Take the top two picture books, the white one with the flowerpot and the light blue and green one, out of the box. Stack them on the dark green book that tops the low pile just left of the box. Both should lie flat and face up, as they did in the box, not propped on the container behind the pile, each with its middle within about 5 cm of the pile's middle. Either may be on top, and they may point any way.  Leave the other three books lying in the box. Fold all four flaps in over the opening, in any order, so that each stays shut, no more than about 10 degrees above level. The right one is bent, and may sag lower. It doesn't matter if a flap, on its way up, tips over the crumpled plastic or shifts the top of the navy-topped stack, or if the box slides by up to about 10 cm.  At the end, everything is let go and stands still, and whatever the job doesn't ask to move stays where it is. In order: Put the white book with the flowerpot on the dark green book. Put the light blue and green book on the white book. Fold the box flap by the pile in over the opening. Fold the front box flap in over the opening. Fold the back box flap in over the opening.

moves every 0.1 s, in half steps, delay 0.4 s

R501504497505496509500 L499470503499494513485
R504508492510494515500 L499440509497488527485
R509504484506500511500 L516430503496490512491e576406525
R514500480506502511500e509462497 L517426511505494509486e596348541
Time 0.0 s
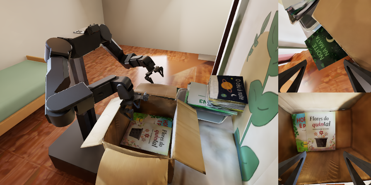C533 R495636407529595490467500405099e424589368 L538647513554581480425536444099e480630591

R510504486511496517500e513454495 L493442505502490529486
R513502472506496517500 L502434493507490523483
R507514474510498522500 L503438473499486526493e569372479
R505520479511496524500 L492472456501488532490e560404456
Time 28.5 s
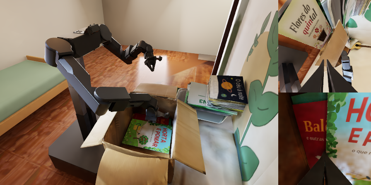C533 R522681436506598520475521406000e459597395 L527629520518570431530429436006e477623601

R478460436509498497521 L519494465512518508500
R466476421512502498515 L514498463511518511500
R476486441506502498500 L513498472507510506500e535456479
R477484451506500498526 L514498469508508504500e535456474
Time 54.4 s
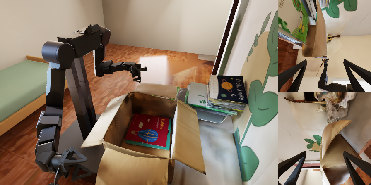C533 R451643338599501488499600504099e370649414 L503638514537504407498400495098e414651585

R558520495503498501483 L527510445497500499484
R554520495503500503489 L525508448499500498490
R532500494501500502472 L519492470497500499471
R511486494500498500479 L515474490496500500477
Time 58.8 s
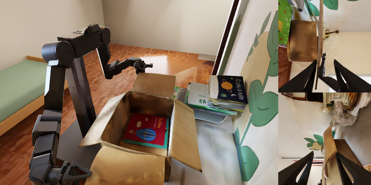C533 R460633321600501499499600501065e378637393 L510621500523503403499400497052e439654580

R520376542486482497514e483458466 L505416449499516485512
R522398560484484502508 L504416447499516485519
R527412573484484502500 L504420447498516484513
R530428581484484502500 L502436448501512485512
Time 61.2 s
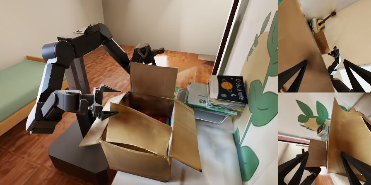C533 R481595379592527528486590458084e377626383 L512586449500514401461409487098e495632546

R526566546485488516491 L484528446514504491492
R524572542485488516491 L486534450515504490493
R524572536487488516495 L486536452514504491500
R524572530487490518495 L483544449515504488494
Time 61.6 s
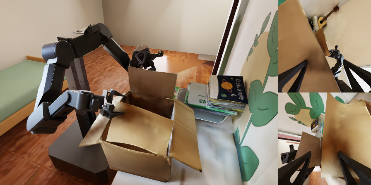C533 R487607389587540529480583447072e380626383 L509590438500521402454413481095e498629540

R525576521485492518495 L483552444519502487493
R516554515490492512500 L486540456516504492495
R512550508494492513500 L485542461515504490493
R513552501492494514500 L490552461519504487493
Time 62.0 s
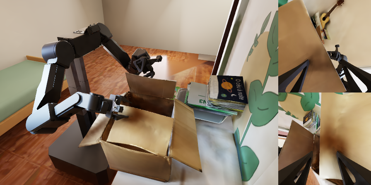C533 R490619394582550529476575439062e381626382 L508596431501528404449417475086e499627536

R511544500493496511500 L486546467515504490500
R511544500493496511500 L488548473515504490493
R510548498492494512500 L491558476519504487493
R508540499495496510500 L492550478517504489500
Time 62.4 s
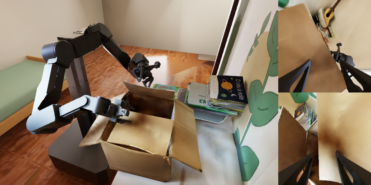C533 R493630395576559527472567432058e384624380 L506607423503539408443425466073e500625532

R509544497495498510500 L492552479515504490493
R511550496492496512500 L493556481517504487493
R497516497501498508500 L490562485520504490494
R482468496508502499500 L491550488516502492500
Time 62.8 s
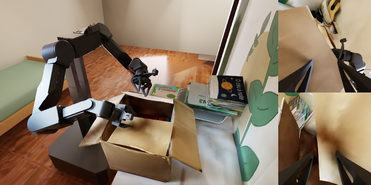C533 R495636395572564526470563429058e386624380 L504616420503547412439431461066e500624531

R473432491508502493500 L497538491512502493500
R462426491508502488500 L495538491511502494500
R456436495510504488500 L495542493511500494500e494504489
R457450499510504492500 L494540496511500496500
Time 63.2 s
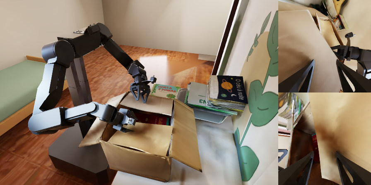C533 R495641393569568525467561428058e386623379 L503626418505555417435438455058e500623529

R452462499509502490505 L489502511505500502500
R444470498512504487505 L488466524502500506500
R434486495513506489500 L488434530495500504500
R435490497513506489508 L501426532491500503500
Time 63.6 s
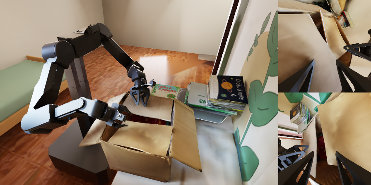C533 R487627389575560527468569436058e377621380 L503632418508560420433444451058e500623529

R431492498516506486508 L512426532491500503500
R427502499518506485505 L518432532491498503500
R427506498519508487508 L531446531491496503505
R428502495519508487508 L543458529491496503505
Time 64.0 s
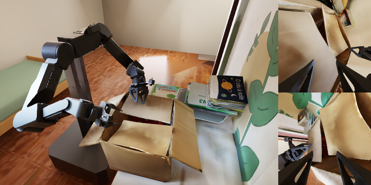C533 R476623387580553528471576442063e366623384 L501628422505561421437441449058e501623530

R426500496517508487505 L552468530491496505500
R426502496517508487508 L564478528492494507508
R426502496519508487508 L574492526493492509508
R427504493519510487505 L583504527496492512505
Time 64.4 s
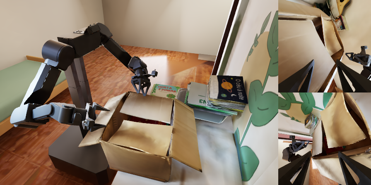C533 R461622385587540530477585453076e351628398 L506618429504557418443434452061e502622535

R427506489519510487508 L584508531496492512509
R426508485519510487508 L584510531496490512508e496506518
R425510483519512489505 L581510529496490512505e497506514
R429516486519512489508 L578512526495492515509
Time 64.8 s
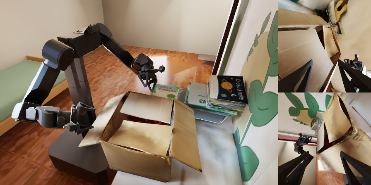C533 R446620383591528529484592463083e342632412 L517614433502550414448427456068e503623541

R434522488519510489508 L581510528495494515509
R440524488519510489505 L584508531496490512506
R452536490517508489500 L587506532496490512508
R463548492515508490500 L583496527493494511508
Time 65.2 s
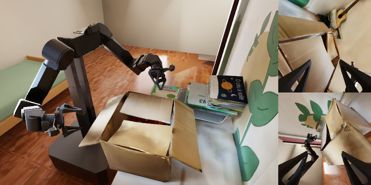C533 R432620381595516526490596474093e336634424 L530614438501546411456421459078e502623544

R470554494518508491500 L587494527495492510505
R482566498516506492500 L583502529495490510509
R496576500514506491500 L581508528494490513508
R504580500516506492500e517518523 L571510525496492512505
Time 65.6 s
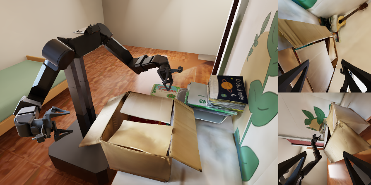C533 R422625379597507523497599483097e335637434 L544615443500541409464415461089e503623546

R513582506516504492500e517516517 L557524515497494510500
R512584508514502493500 L539534507495494508500
R512584510515502494500 L529544502495494510500
R514564510513500495500 L516532498496498508500
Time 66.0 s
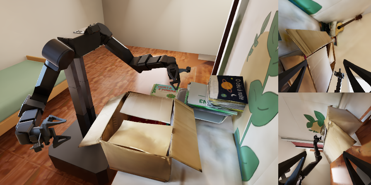C533 R419635378598501519501599489097e337640440 L556617447501537407472411464097e505620547

R512532508509498497500 L505538490499498509500
R509514507e491492493 L500538489498498507500
R511508511e488490492 L496538489498500507500
R507512514 L497536491498500507500
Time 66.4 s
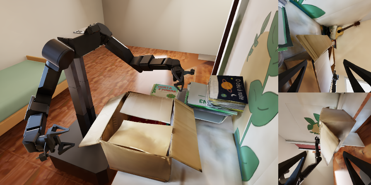C533 R420649378599496516505600495097e340643442 L564623450503534406478409466097e505620546

R505508507 L499526492
R507506506 L499520492
R507504506 L499518492499500503500e493510486
R503502503 L499520492e493510486
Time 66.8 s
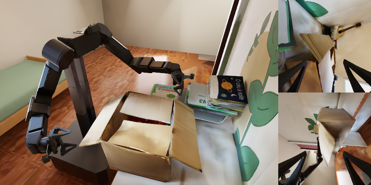C533 R420650378599494516506600497097e340643442 L564629449503533406481407467097e504622545

L497522491498500505500
L497520493
Re492492495 L500512494
Re492492495 L498504494
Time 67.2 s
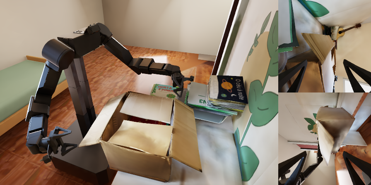C533 R421651379598494517506600498097e340642441 L564631448503531405482407469097e503623544

R499504503 L497502493
L497500493
L497500493
L498500494
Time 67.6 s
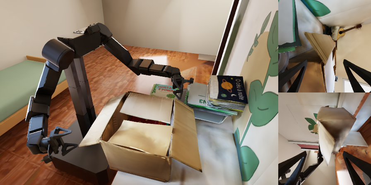C533 R422650379598493517507600498097e340642441 L564634448503532405484407468097e502624543

hold
hold
hold
hold
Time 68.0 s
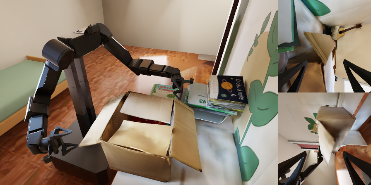C533 R421651379598494517506600498097e339642440 L564634448502531405484406469097e502624542

R526498505 L501506478
R548498510 L504512458
R566492516 L504516443
R575482517496498495500 L504514443
R573482520496498495500 L506518449
R571484518 L507524450
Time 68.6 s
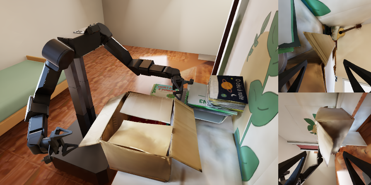C533 R423652379599496516505600499097e339642440 L564635446503530405484406470097e502624541

R534462517497498497500 L519492465
R499442515493498498500 L529458481
R474430516489498500500 L535424496500500494500
R465430509487500500500e472484517 L529414498495500491500
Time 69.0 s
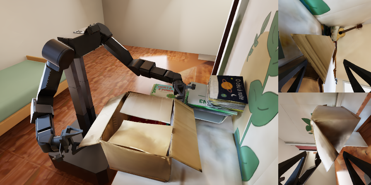C533 R435652381599497516504600498097e343645439 L564638435502529404484406471097e504619531

R469426507487500500500e480488514 L514410503494502489500
R470422507487502499500 L505400502493504488500
R476416509484500497500 L496382506491508482500
R484414508482500498500 L489380506490508480500
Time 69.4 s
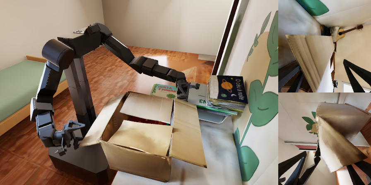C533 R435645384599498517503600497097e342644440 L568632430501531405484406469097e507612526

R500400504478500498500 L474384510493510477500
R508392505475498496500e512506474 L458394513495514476500
R522396509473496497500e530518467 L445414512497514475500
R536400504474500493500 L436442511502512476500
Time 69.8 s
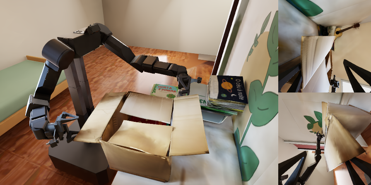C533 R430633385599499516502600492097e338641442 L567620430499530405480406471097e508610528

R531422508478498493500 L443468508502512482500
R535434508478498498500 L440480510504512483500
R547436506478500499500e548516446 L436484511506510483500
R546438509480496497500e553520446 L441486509504510482500
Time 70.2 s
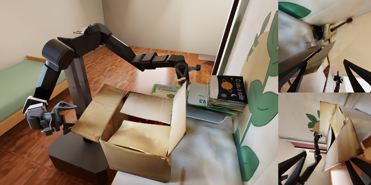C533 R432618386599501516501598482097e339641437 L560604433496528404468409474098e509611532

R554442512479494495500 L440496510506510483500
R562460511479496506500 L433504510510508481500
R555462511481494505500 L440506510508508482500
R561464514476492505500 L438512506508510482500
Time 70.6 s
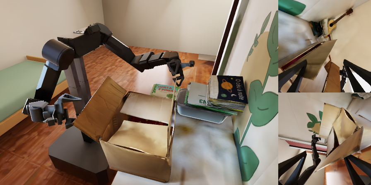C533 R439608385599504515500596472097e344642428 L550601434493532405458413474098e508614536

R567478509476496509500 L436522507515510482500
R558480513481492507500e539482432 L443522506511510485500
R558486513480492510500e539478434 L444526504511510485500e490516508
R567498507480496514500 L443536502515510484500
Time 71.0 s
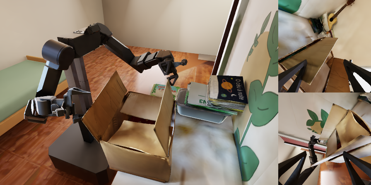C533 R450602385598509516498592461097e351641415 L540602435492538408449419471098e507617539

R559496510481492511500 L444532499511510489500
R556504507481492513500 L448540498512510487500
R561522498484496519500 L455548500515508484500
R552518502487494516500 L460546500515508488500
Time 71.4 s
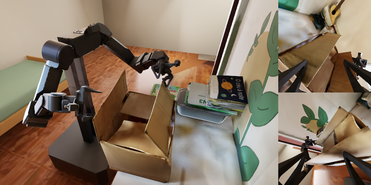C533 R463602386596522516489585449097e358636401 L530607435492548413439428467098e506618541

R547520500487494516500 L463548499514508491500
R552536498484496519500 L468552499513508489500
R546528498487496518500 L470548500512506491500
R539534501487494518500 L475550501510506492500
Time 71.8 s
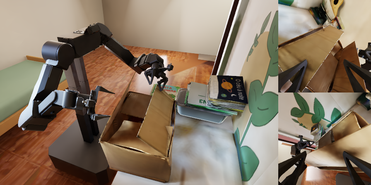C533 R473605387593532517484578440097e364629390 L523614434491555417432436464098e505620541

R542546504484494521500 L476552498509508490500
R534540505490494519500 L474550499509508495500
R528542507491494516500 L476558498509508497500
R524550502487494518500 L482564496511508496500
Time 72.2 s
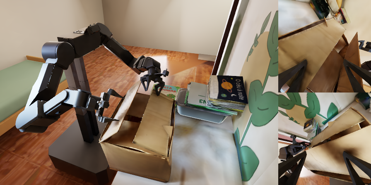C533 R481611387588545515476570432097e370622382 L519621433493561421428443462098e504621541

R522556502488494519500 L483556500510506498500
R515552499491496516500 L486538503507502502500
R507526497495498508500 L497488514
R504508494 L497460527
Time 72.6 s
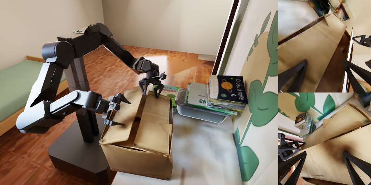C533 R488620388581556514471560426097e376619378 L517627432494564423423448463098e504621541

R502500495 L499442530
R485462493 L508420540496500495500
R469424490 L509404548495500493500
R457396477 L507412566495500493500
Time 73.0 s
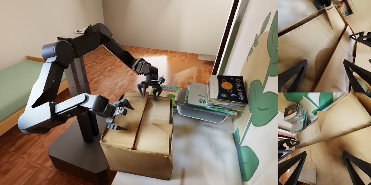C533 R490629389576564513468554422097e380617376 L515631433492567427423449462097e504621541

R462384472492498490500 L505422575495502493500
R464410460495500493500 L504444580496500495500
R465432453496500495500 L503452578496500495500e513462581
R470454454 L498462565e512458572
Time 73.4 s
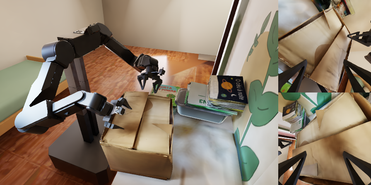C533 R485621387573566514466554423097e377613374 L515618442491568427423449462097e506617547

R468466444 L506466568502498489500
R469466439 L495470562
R471468434499506498500 L490470559
R481476454 L499476543e502466552
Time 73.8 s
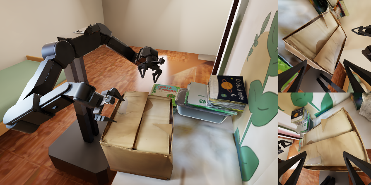C533 R478608380575565514469553421097e371605372 L516610456491567426423448463097e508613558

R484480463 L498486522e507464536
R484480470 L498494511
R484478463 L495496504
R486478469 L493498503
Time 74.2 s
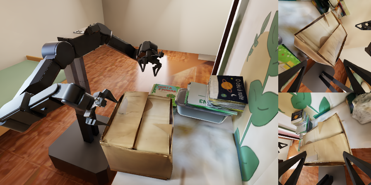C533 R474605372575565514468553422097e366602372 L516606464491567426423449463097e508609567

R489482476 L493498503e505478513
R490482480e486476497 L495498504e506474515
R489484483e484474497 L503498507
R488486479
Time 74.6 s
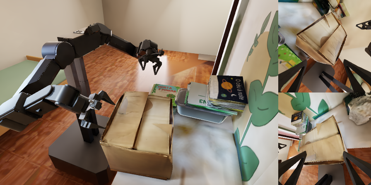C533 R471603367575565514468554422097e364601372 L516605466492567426422450462097e509605571

R492482479
R494484483
R496486489
R496488495 Le502488506
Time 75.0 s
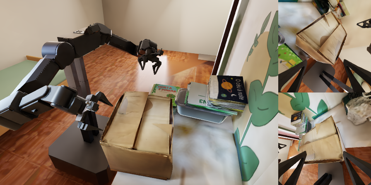C533 R469602364575565514468554422097e362598372 L516605467492567427422450463097e510602572

R497488497 Le504488505
R497488497
R499486498
R499490498
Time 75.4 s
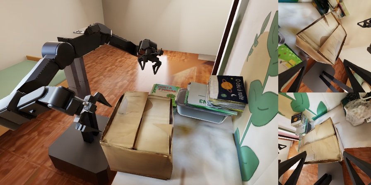C533 R469601362575565513468554422097e361598372 L515605466492567426422450463097e510602572

R500494500
R500496500
hold
hold
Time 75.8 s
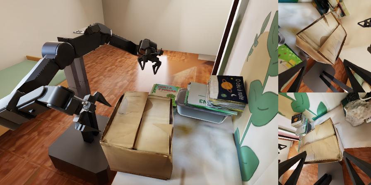C533 R468600362575564513468554422097e361598372 L516605466493567426422451463097e510601573

hold
hold
hold
hold
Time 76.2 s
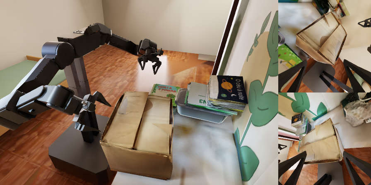C533 R468600362576564513468554422097e361597372 L516605466493567426422450463097e510601573

hold
hold
hold
hold
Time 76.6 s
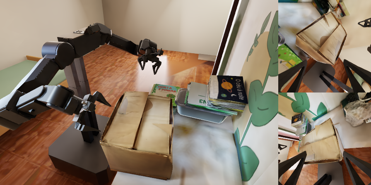C533 R468600361576564513468554422097e361597372 L516605466493567426422450463097e510601573

hold
hold
hold
hold
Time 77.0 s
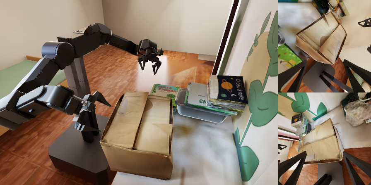C533 R468600361576564513468554422097e361597372 L516605466493567426422450463097e510601573

hold
hold
hold
hold
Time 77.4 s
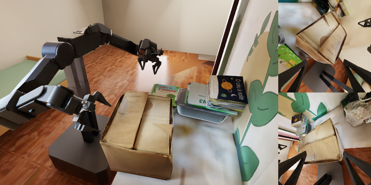C533 R468600361576564513468554422097e361597372 L516605466493567426422450463097e510601573

done
